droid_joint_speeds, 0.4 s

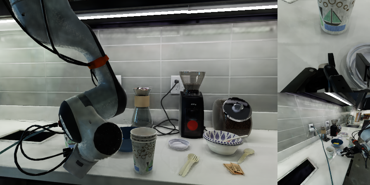R joints 3 17 4 -144 87 118 22, 403 250 34, 0 90 -43, 100 0 -1, 32. Camera 271 -414 319, 51 86 -10, 86 -51 -1

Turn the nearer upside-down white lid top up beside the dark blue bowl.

[0.01, 0.04, 0.02, 0.02, 0.04, 0.02, -0.02, 0.63]
